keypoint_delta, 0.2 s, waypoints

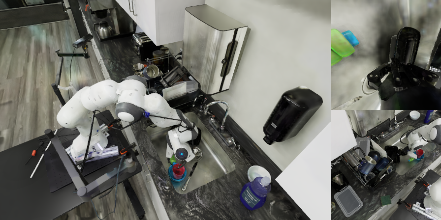R 132 1126 774, 13 71 69, 12 -70 70, 12. Camera 1172, 0 71 70, 100 0 0

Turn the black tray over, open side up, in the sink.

R491490497480513480476535468
